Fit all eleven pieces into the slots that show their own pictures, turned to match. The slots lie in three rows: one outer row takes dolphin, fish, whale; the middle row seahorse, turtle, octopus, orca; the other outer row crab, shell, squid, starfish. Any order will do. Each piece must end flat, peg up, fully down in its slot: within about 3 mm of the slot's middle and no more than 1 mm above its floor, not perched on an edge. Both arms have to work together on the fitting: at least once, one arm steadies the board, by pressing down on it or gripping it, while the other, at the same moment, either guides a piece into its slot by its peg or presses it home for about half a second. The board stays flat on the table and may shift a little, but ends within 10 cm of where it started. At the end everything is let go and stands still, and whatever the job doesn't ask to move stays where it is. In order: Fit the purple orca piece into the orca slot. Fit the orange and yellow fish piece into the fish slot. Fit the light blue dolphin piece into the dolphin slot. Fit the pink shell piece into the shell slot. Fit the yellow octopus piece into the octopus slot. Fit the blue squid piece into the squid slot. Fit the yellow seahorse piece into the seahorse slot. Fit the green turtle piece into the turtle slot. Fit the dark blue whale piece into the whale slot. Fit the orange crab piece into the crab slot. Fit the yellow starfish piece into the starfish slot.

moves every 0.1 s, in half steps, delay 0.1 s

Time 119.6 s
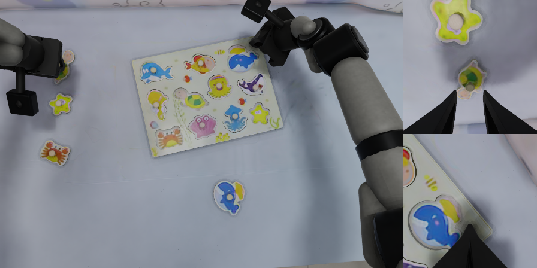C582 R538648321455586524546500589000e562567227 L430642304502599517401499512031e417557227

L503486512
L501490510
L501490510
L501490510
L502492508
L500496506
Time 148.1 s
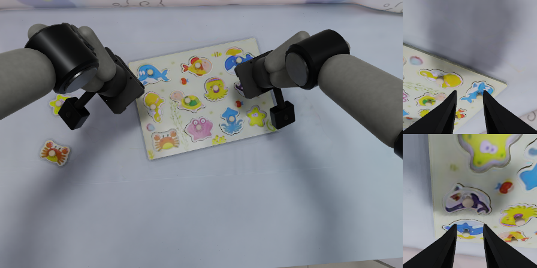C582 R535642298489597523409500458032e561537230 L471638289514598513435500576031e434533232

R545486448484512491468 L463486482493478510500
R545488450486512491482 L463486484493478510500
R547490448486512491500 L463488480492476508500e470496490
R543490444484510491500 L459488478490474507500e468496490
R536488462488508491500 L465490484492480506500
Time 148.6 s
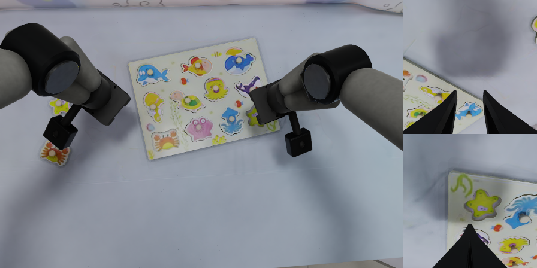C582 R544642282496600507406499465000e566533226 L462637282505600506421500561031e429531230

R529490474492508494500 L461494476490478507500
R525492477494508496500 L456494468487472509500
R519492487496506496500 L446492465485468509500
R514492501 L442492467485468509500
R505490512 L442492467483468509500
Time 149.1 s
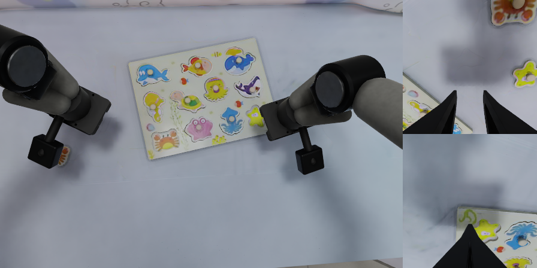C582 R549642273500600498405500469000e568531224 L452637273498600494409501541031e424531228

R505490512 L444492467484468507500
R505492512 L439492471486466507500
R505492510 L440492467484466505500
R506494508 L446492469484470503500
R504496506 L453494474486474503500
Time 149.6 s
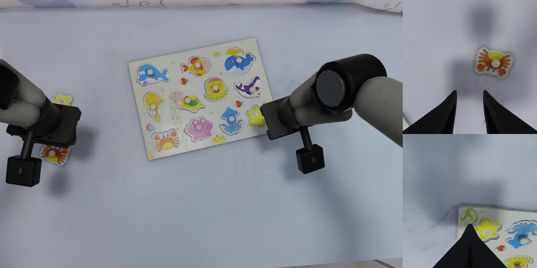C582 R549642274501600499405501469000e568531224 L439637263498597477401501514031e419530225

R502496504 L465494482490480501500
L473498485492484502500
L475500489494486502500
L477502489494488500500
L480500493496490500500
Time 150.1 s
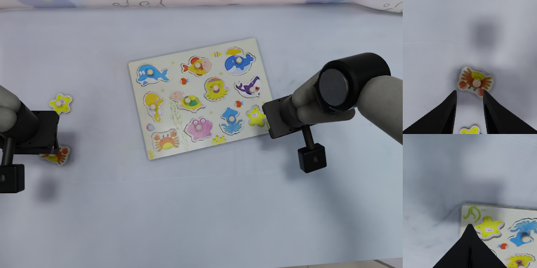C582 R550641274501600500405501470000e568530224 L432638257501595468400500498031e417531224

L490498497498494500500
L498500504
L500504506
L500506508
L501504510
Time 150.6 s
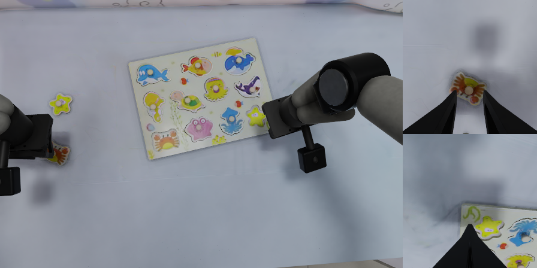C582 R550641274501600500405501470000e568530224 L429640256502594466400500494031e416532224

L505504510
L505502510e494506498
L505498512e492502498
L502494508
L496494504
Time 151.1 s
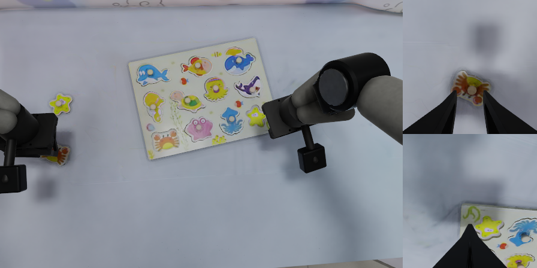C582 R550641274501600500405501470000e568530224 L430642257502594466400500494031e416535224

L498494506
L500494506
L500494506
L500494506
L500496504
hold
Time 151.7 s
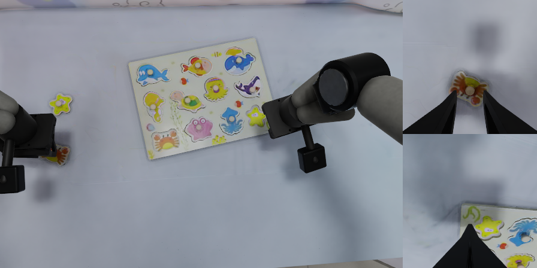C582 R550641274501600500405501470000e568530224 L429641256502594466400500494031e416535224

hold
R496510502502498502500 L502508502502498498500
R494518502 L502514502
R494526502 L502522502
R498532496 L504530500
R496528498 L502528500
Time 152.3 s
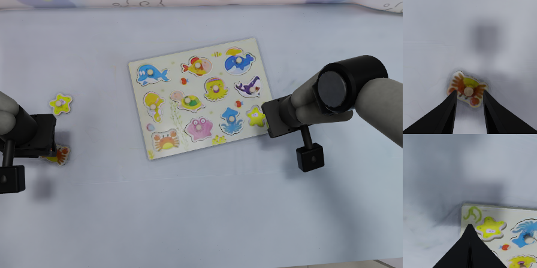C582 R550644275501600501405501470000e568532224 L429643257502594467400500494031e416536224

R494522500 L508520502
R496516502 L508516504
R498514502 L504512504
R498512496 L504508502
R496510494 L504504504
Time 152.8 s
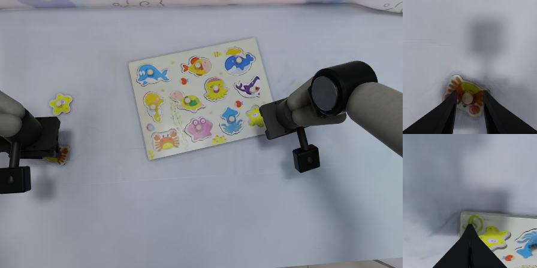C582 R550647275501600501404501470000e568534225 L429647256502594466400500494031e417539225

R499510490 L504502504
R499512488 L506502504
R501510488 L506502502
R505508490 L504502502
R504506492
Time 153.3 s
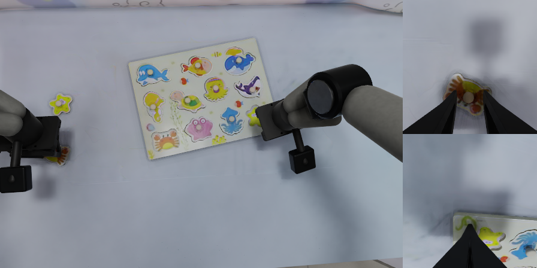C582 R548648274500600501405500469000e568535225 L429648257502594467400500494031e417540225

R504506494
R506506494
R504506494
R504506494
R504506494
R504506494 L500500500500500500476
R504506494 L500500500500500500476
R504506494 L500500500500500500488
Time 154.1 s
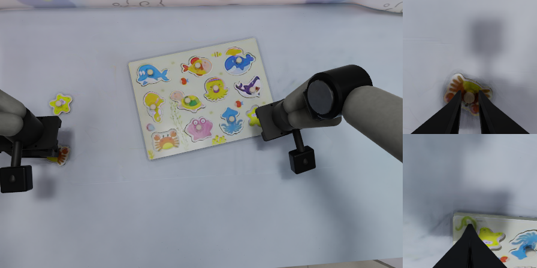C582 R548648274500600501405500469000e568535225 L429648257502594467400500494016e417540225

R502506494
R502506494
R504506494
R504506494 L498486498
R502506494 L496474498
R502506494 L514460503500496502500
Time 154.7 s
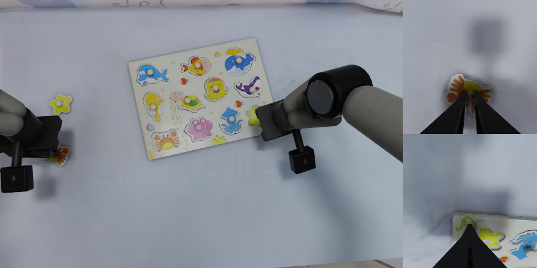C582 R548648274500600501405500469000e568535225 L430647257504594467400501493011e417539225

R502506494 L524452503500492504500
R502506494 L552464507500486502500
R502506494 L566480507500482500500
R502506494 L562492503500484502500
R502506494 L570496502500486500500
